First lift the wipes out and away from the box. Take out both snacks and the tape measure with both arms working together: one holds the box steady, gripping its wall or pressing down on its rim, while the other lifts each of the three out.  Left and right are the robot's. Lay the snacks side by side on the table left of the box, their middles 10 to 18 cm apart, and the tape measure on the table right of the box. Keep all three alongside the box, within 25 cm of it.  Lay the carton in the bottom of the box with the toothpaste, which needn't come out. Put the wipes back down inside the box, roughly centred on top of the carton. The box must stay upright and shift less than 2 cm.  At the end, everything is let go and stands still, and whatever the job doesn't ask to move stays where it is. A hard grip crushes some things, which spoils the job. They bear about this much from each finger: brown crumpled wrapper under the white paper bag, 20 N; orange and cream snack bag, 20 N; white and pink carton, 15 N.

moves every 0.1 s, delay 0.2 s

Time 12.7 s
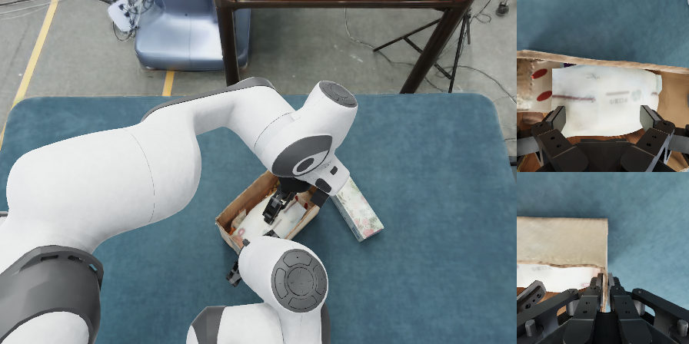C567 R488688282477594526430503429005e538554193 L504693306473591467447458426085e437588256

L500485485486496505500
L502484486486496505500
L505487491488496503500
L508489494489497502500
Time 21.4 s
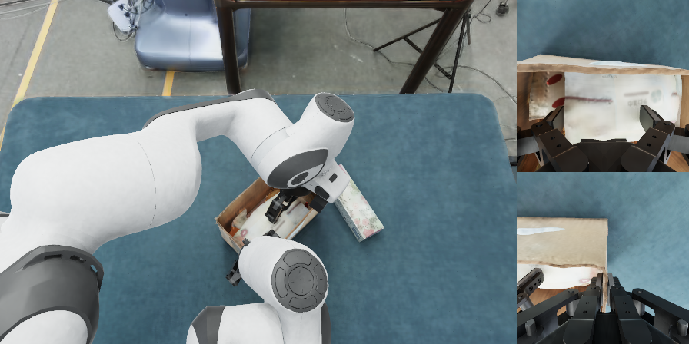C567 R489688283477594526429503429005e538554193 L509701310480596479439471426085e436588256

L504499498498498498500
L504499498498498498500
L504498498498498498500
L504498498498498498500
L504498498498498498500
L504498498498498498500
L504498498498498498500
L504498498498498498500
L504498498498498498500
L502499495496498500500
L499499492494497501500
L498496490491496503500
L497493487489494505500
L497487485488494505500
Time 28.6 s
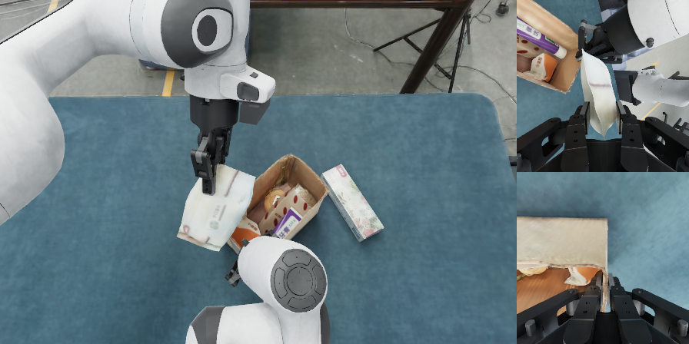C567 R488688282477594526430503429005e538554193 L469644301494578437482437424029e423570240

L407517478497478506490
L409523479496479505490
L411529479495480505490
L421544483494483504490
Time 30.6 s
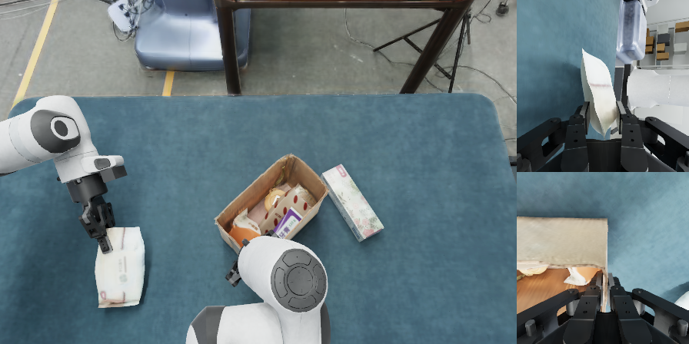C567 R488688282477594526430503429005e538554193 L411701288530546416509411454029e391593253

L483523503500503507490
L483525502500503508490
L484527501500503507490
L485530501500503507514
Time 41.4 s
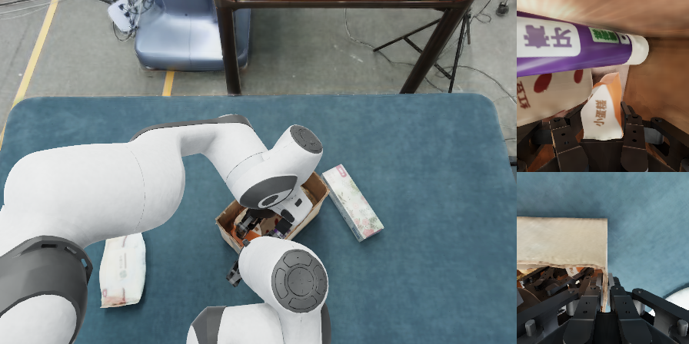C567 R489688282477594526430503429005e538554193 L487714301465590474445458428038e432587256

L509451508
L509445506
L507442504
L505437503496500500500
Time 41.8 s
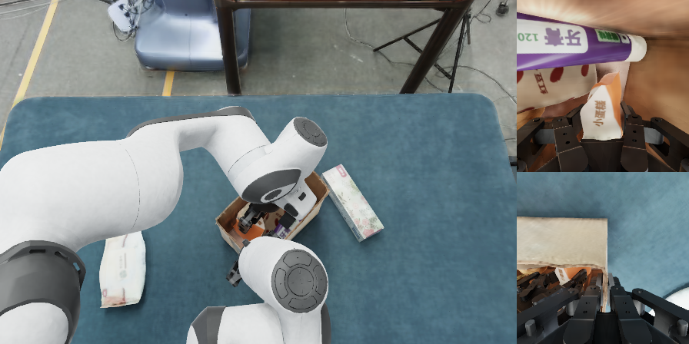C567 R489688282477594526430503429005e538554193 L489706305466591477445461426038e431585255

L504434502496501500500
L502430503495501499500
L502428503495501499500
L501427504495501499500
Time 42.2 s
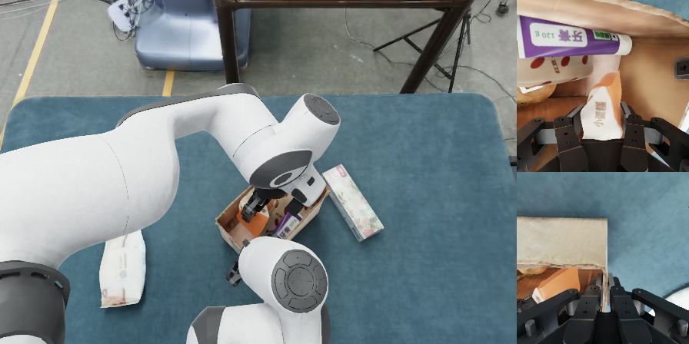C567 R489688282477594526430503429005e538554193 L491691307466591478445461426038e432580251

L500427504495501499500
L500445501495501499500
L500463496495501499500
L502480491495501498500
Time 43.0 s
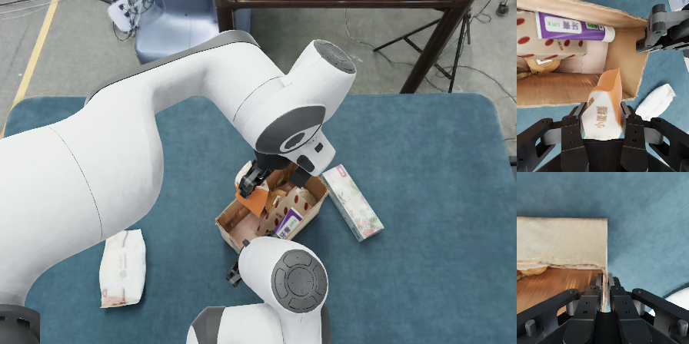C567 R489688282477594526430503429005e538554193 L491670311465591478446461426038e433575246

L503492495497501499500
L502493498
L500495499
L500498500
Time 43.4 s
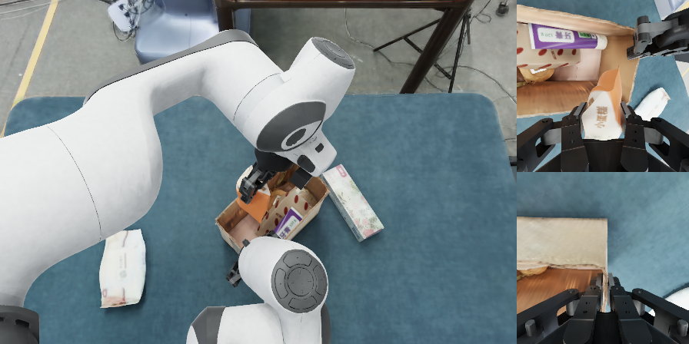C567 R489688282477594526430503429005e538554193 L492669309466590474444458428038e433575245

hold
hold
hold
hold
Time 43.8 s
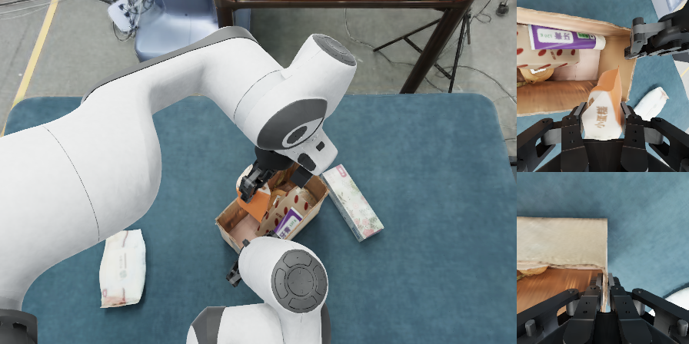C567 R489688282477594526430503429005e538554193 L492668309466590474444458428038e432574245

L484501495498490500500
L467500490495481499500
L451499487493472499500
L439499486492468499500
L436500484492466500500
L438501481493466501500
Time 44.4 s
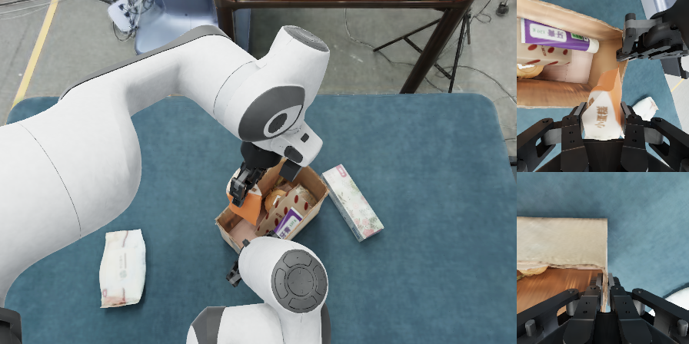C567 R489688282477594526430503429005e538554193 L483667306475588461458453422038e428573243

L441509479493466502500
L444517478493466502500
L456541481494472502500
L467562486496478502500
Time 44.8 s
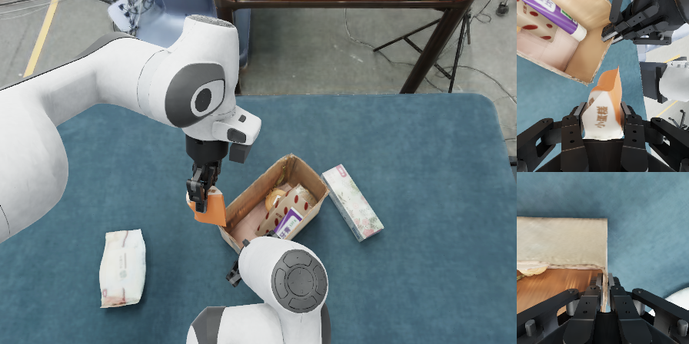C567 R489688282477594526430503429005e538554193 L464668302492584446485445418038e419570240

L483579490499486502500
L498588492499491501500
L505589496500495501500
L505588500500498502500
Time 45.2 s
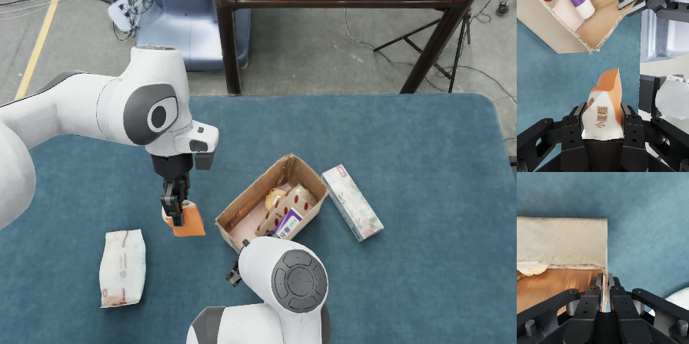C567 R489688282477594526430503429005e538554193 L454684299502582442499442418038e414572241

L503572503501499503500
L502557505501500503500
L500543506502500503500
L499536509503500504500
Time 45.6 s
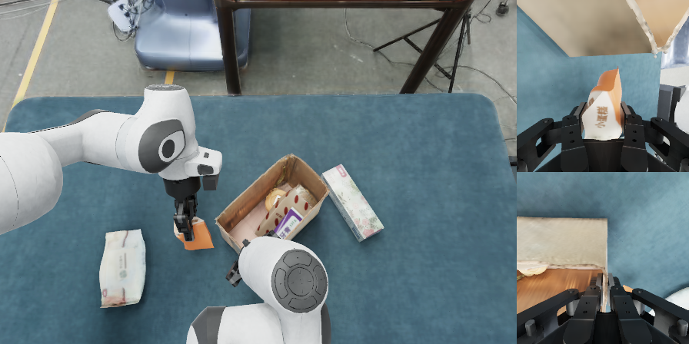C567 R489688282477594526430503429005e538554193 L456705296504580440500440420038e411579249

L498525510504500504500
L499519510504500504500
L499514509503500503500
L499512509503500503500
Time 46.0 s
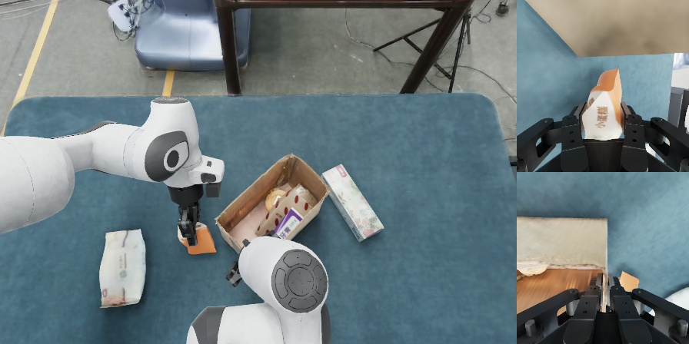C567 R489688282477594526430503429005e538554193 L456711296504580440500440420038e411583252

L499511509503500503500
L499512508503500503500
L500511506502500503500
L501508504
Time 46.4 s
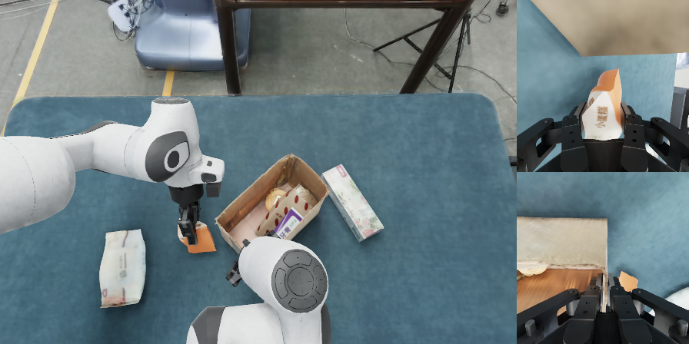C567 R489688282477594526430503429005e538554193 L456712298502581442501442419038e411584253

L501505502
L500502502
hold
L498499501
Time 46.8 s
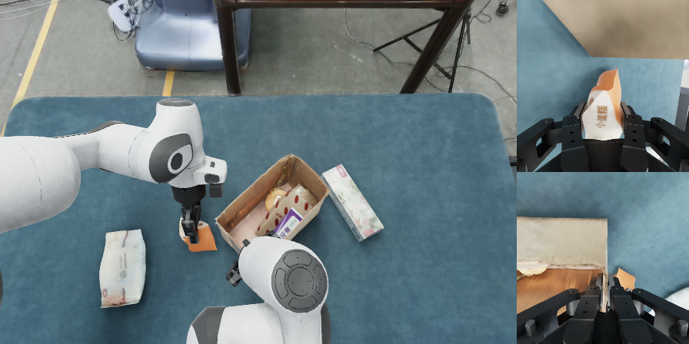C567 R489688282477594526430503429005e538554193 L456714298501582442502442418038e411585254

L498499500
hold
hold
hold
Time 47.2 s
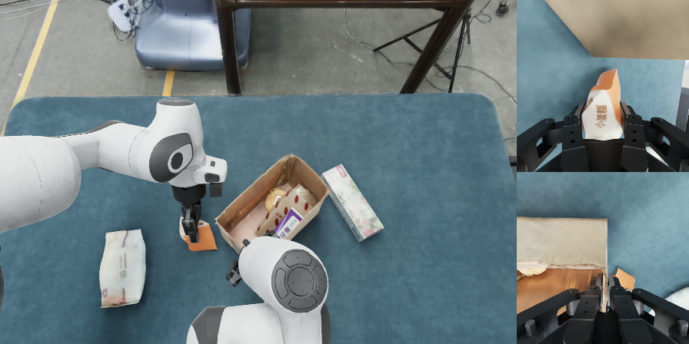C567 R489688282477594526430503429005e538554193 L456714299501582443502442418038e411586254

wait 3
L499499499500500500528
L499499499500500500528
L499489506500500500526
L500479512500500500514
L500467519
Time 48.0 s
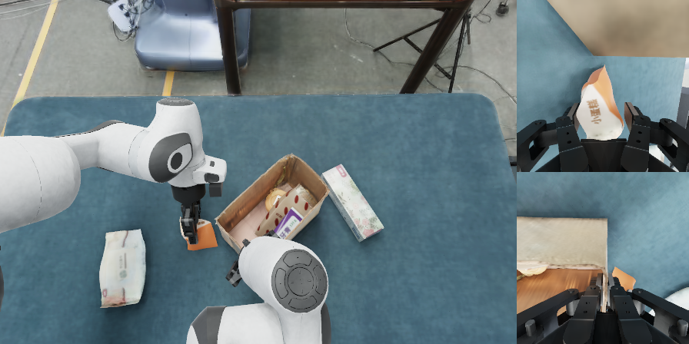C567 R489688282477594526430503429005e538554193 L456715299501582443502443418062e411586254

L500457522
L502441522
L504429521
L506417517498501497500
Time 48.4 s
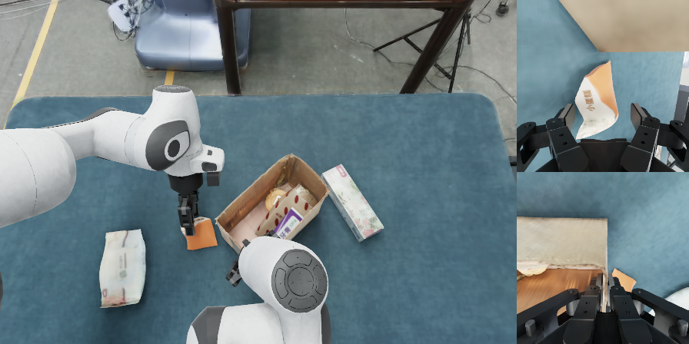C567 R489688282477594526430503429005e538554193 L454707306500583444503444417065e411584253

L507408513498500496500
L516411512501505495500
L524417512504510493500
L537441510508517492500
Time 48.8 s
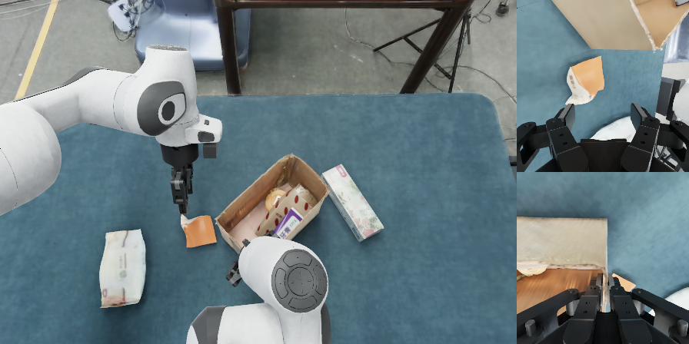C567 R489688282477594526430503429005e538554193 L454684313497583445503445417065e414579249

L547462508510521491500
L551482506511525492500
L551494509513527493500
L549499511515528494507
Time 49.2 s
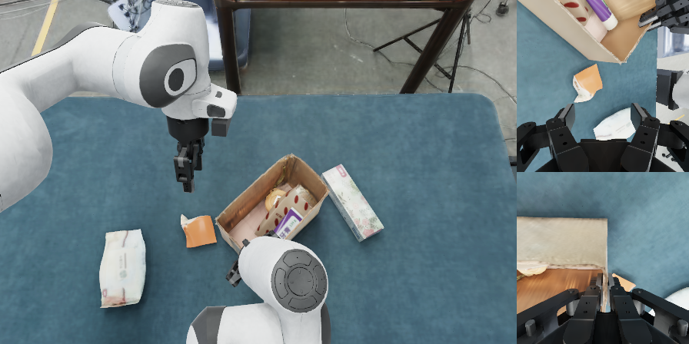C567 R488688282477594526430503429005e538554193 L465669318494589455485455412065e418574245

L548501511515528494507
L546500510515528494507
L545500509515529494500
L545502507516528495508
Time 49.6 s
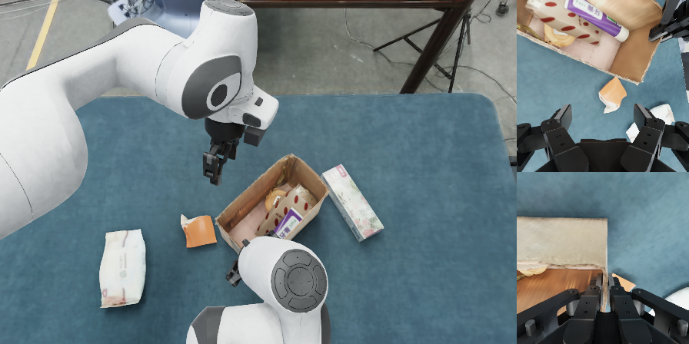C567 R488688282477594526430503429005e538554193 L480670323489596473460471413072e423574245

L546503504517528495508
L546512493518523496507
L545519482519519497500
L539527470518513498500
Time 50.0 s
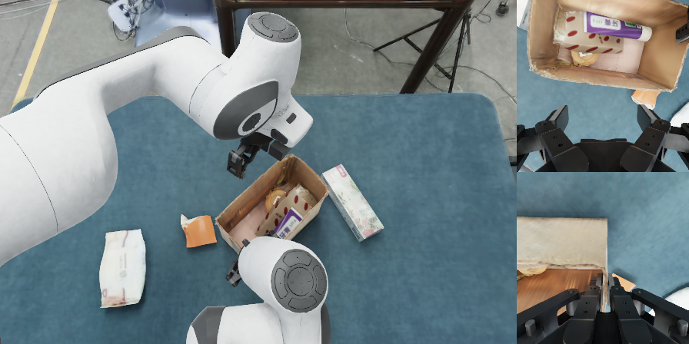C567 R488688282477594526430503429005e538554193 L495671327490599493437489423080e426573244

L533531461518508499500
L518522468512503500500
L505511478507501501500
L495500491504499502500
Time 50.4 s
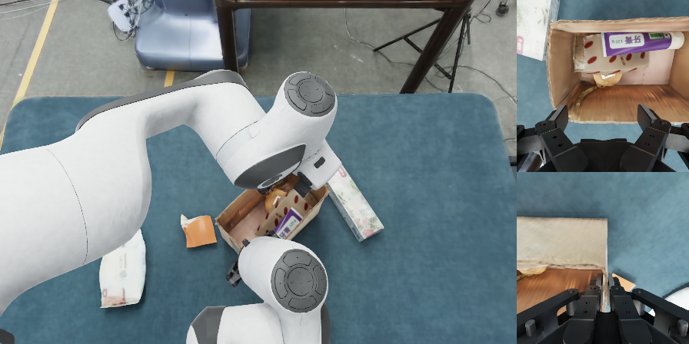C567 R488688282477594526430503429005e538554193 L509681319494599511428504431080e429571241

L491495500504499501500
L492495501503498501500
L494497499
L495499497
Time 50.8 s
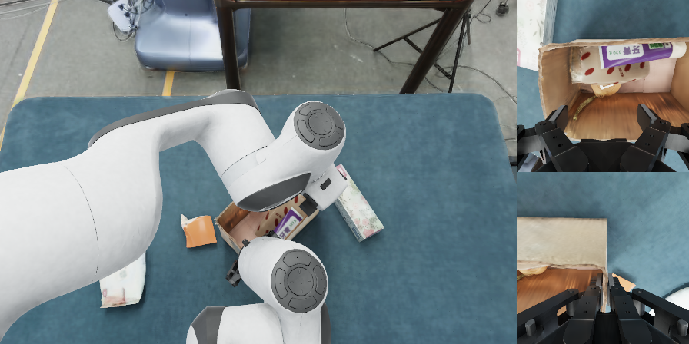C567 R488688282477594526430503429005e538554193 L509681318494599513428505431080e430569239

L497499496
L499500497
hold
hold
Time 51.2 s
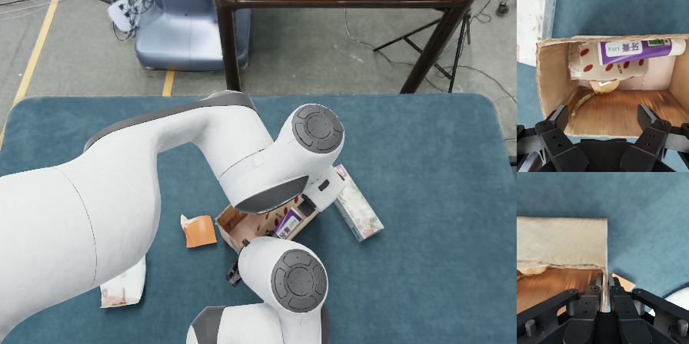C567 R488688282477594526430503429005e538554193 L508681317493599515429505430080e430568238

hold
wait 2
L500516503
L499531506500500499500
L498546507
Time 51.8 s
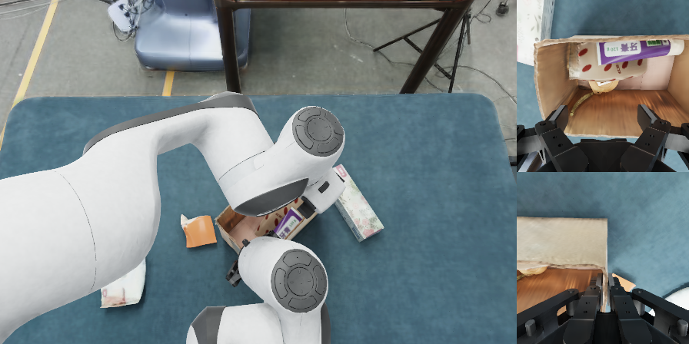C567 R488688282477594526430503429005e538554193 L507681317492598516429505430080e430569238

L501557507499501498500
L504561506499501497500
L505561506498501497500
L505551506498500498500
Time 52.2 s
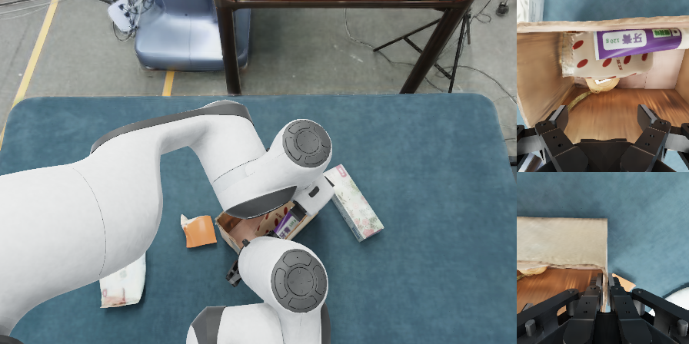C567 R488688282477594526430503429005e538554193 L504693319492598518428507430080e430572242

L505541506
L506532508
L507527509
L507527510
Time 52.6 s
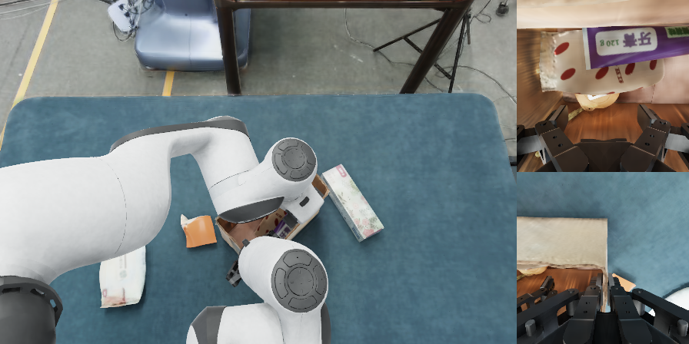C567 R488688282477594526430503429005e538554193 L503707319494598516428507430080e431578249

L506528509
L505530509
L505531509
L506525509
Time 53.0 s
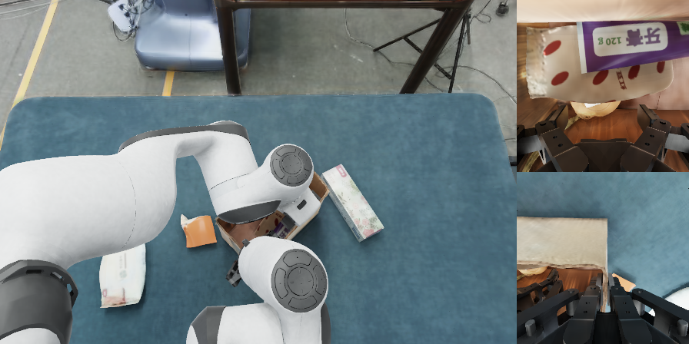C567 R488688282477594526430503429005e538554193 L502712320494598517428507431080e431581252

L506520508
L501514500495499503500
L496510494490498507500
L490506487486497511500
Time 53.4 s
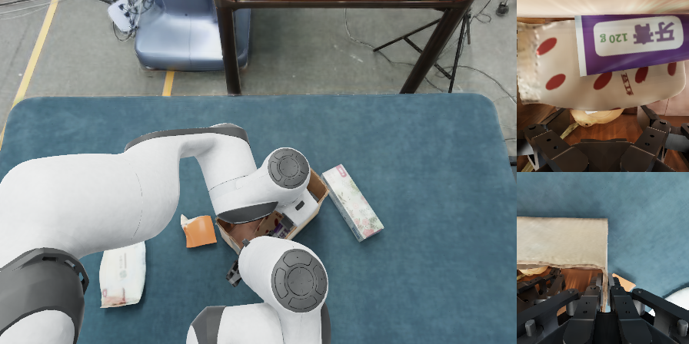C567 R488688282477594526430503429005e538554193 L502715321494598517429507430080e432583253

L488504481481497513500
L488504478480498512500
L488505476479499511500
L488507474479499511500
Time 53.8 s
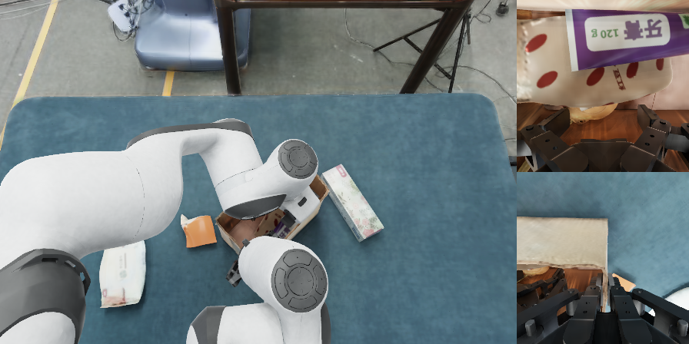C567 R488688282477594526430503429005e538554193 L499713318483598508431494428080e433584254

L488508472479498510500
L492508474480499509500
L495508475482499507500
L500508481485500504500
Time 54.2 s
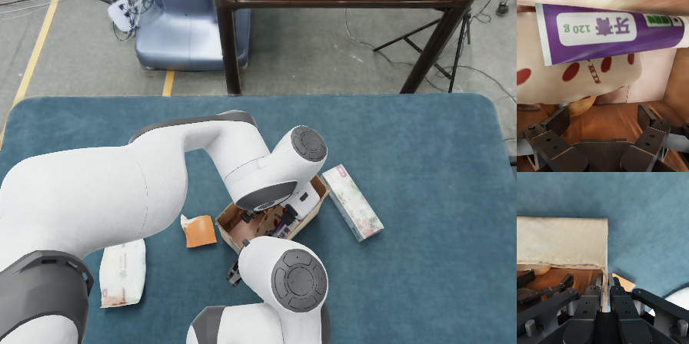C567 R488688282477594526430503429005e538554193 L493712314472596495435477428080e434584254

L504508485488500501500
L506507488490500500500
L507507489491500499500
L509506491492501498500
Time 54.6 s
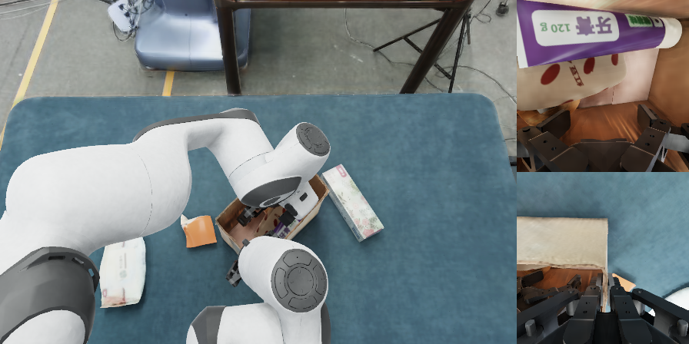C567 R488688282477594526430503429005e538554193 L491712311468594490436471429080e434585255

L510506494493502497500
L515506505498504493505
L521505515502506490505
L527503523506508486505
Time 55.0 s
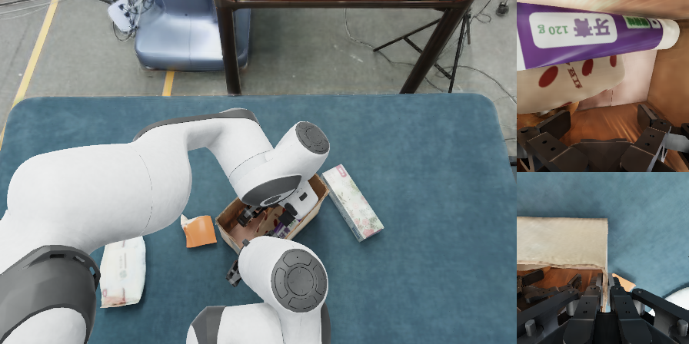C567 R488688282477594526430503429005e538554193 L492712311469594488435470430080e434586255

L528502528509509484500
L520502523508507488500
L511503513505505493500
L505504505502504496500
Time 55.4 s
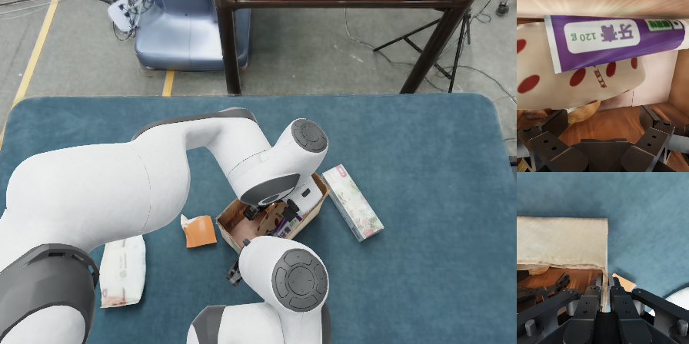C567 R489688283477594526430503429005e538554193 L499712318481598497428484432085e434586255

L504505501501503498500
L503505501500503498500
L503505501500503498500
L503505500500503498500
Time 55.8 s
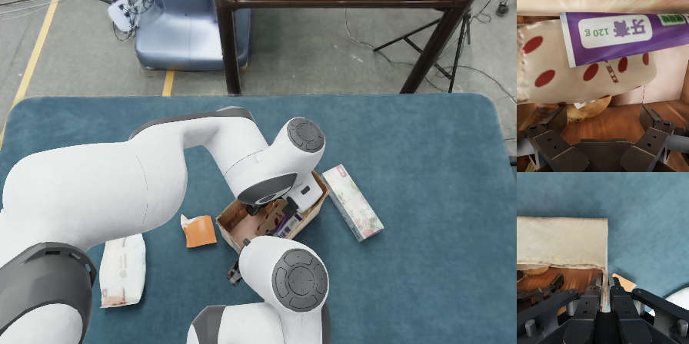C567 R489688283477594526430503429005e538554193 L499712319482598499428486432085e433586255

L502505499
L502504498
L501502498
L501501497
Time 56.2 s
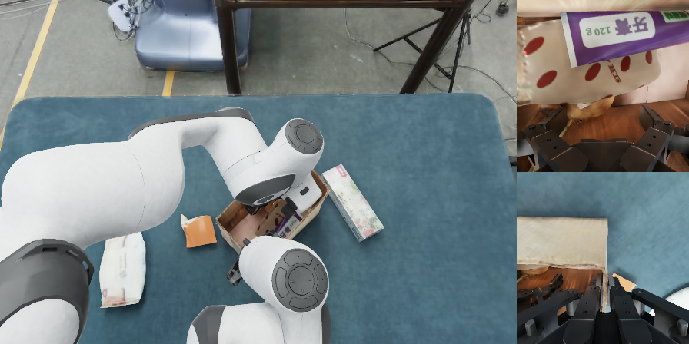C567 R489688283477594526430503429005e538554193 L500713320484599500426488434085e432587256

L500500497
L500500498
L500500498
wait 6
L501495500503499499500
L503491502506498497500
L505492504510497495500
L506493507513495493500
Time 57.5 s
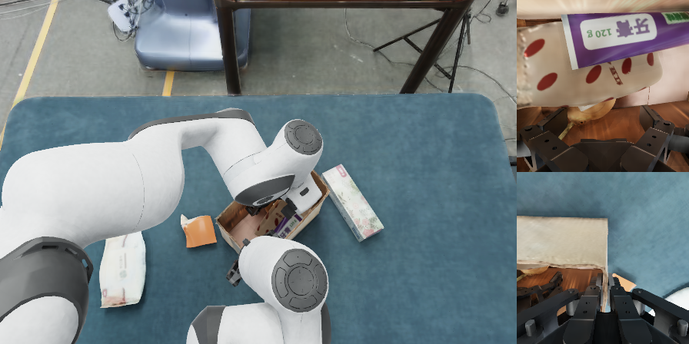C567 R489688282477594526430503429005e538554193 L501713319485599500425488435085e432587256

L505495509514495492500
L504497511514495492500
L501499510511496494500
L500500509508496496500
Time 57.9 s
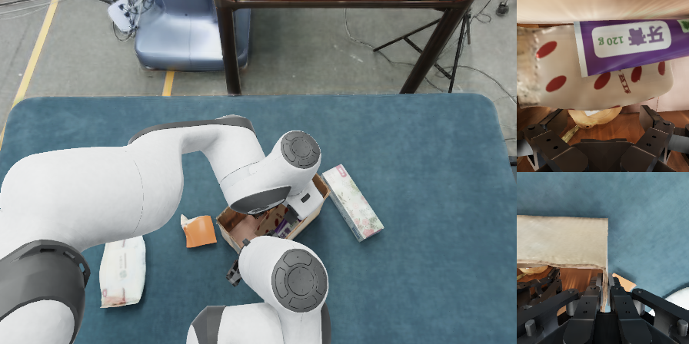C567 R489688282477594526430503429005e538554193 L503714319491599509426499432085e431586255

L500501509506497497500
L500503509505497498500
L499506508504497499500
L499508508504497499500
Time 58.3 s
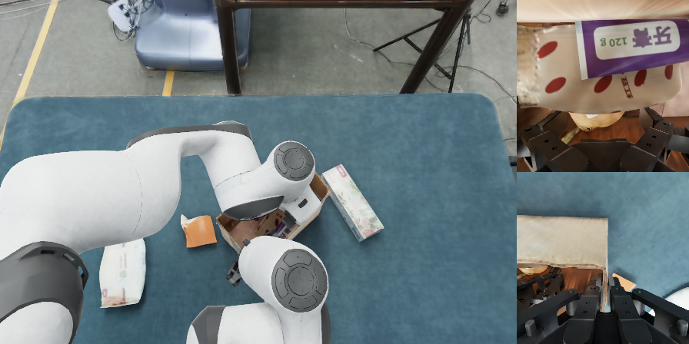C567 R489688282477594526430503429005e538554193 L504715320493599513427504432085e431585255

L499511508504497499500
L499514508503497499500
L499513508503497499500
L499513508502497500500
